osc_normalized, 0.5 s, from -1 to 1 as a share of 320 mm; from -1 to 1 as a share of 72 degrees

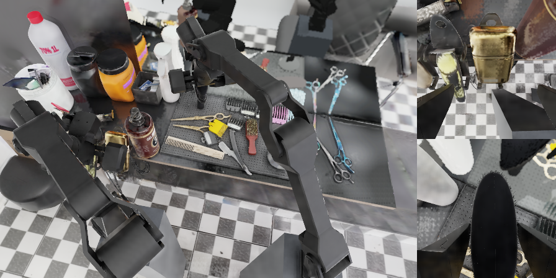R 427 126 108, 40 16 -90, 39 -92 0, 49. L 154 335 107, 44 -3 -90, -4 -100 1, 86. Camera -119 13 709, 52 8 -85, 18 -98 1

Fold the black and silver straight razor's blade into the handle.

[-0.013, -0.007, 0.023, -0.002, 0.002, 0.000, -0.20, 0.000, 0.000, 0.000, 0.000, 0.000, 0.000, -1.00]
